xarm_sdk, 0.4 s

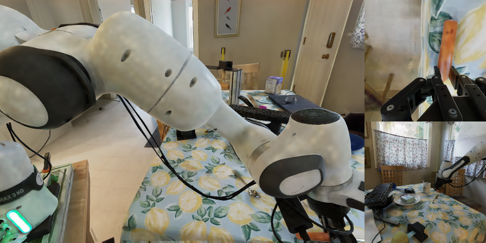R 709 -419 23, 29 -18 -94, 51 86 -1, 21. Camera 289 -526 482, 35 83 -43, 91 -41 -6
arm.set_servo_cartesian([709.2, -419.1, 22.5, -179.7, 19.9, 149.7])
arm.set_gripper_position(205)

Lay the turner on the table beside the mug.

arm.set_servo_cartesian([706.8, -418.9, 23.7, -179.5, 19.8, 149.6])
arm.set_gripper_position(39)
